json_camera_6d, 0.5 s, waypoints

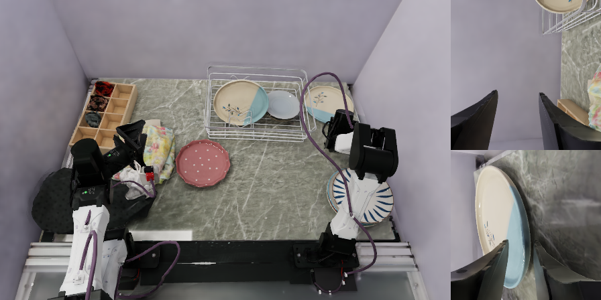R 450 -104 1181, 55 -30 78, -3 93 37, 31. L -227 -51 821, 69 -53 50, -4 65 76, 50. Camera 964, 4 -51 -86
{"right": {"position": [0.450, -0.104, 1.181], "rotation": [0.836, 0.226, -0.499, -0.029, 0.928, 0.372], "gripper": 0.031}, "left": {"position": [-0.227, -0.051, 0.821], "rotation": [0.724, 0.544, -0.425, -0.044, 0.651, 0.758], "gripper": 0.050}}

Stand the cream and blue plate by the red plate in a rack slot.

{"right": {"position": [0.445, -0.104, 1.190], "rotation": [0.840, 0.223, -0.495, -0.026, 0.928, 0.373], "gripper": 0.031}, "left": {"position": [-0.227, -0.052, 0.821], "rotation": [0.724, 0.543, -0.425, -0.044, 0.651, 0.758], "gripper": 0.050}}
